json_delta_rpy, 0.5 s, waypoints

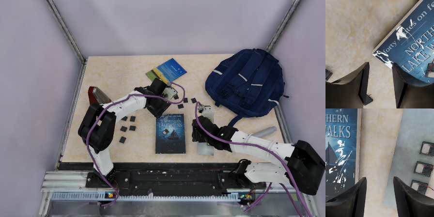R 203 -116 73, 61 18 -77, 11 -98 -15, 39. L 326 82 62, 29 -26 -92, -74 -67 -4, 36. Camera -156 21 970, 49 3 -87, 1 -100 -3

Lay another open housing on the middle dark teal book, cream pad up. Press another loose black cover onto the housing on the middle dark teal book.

{"right": {"position": {"x": -20.5, "y": -60.8, "z": -42.9}, "rotation": {"roll": -6.5, "pitch": 5.2, "yaw": -12.8}}, "left": {"position": {"x": 65.4, "y": -111.6, "z": -9.6}, "rotation": {"roll": 2.3, "pitch": 2.8, "yaw": -22.4}}}
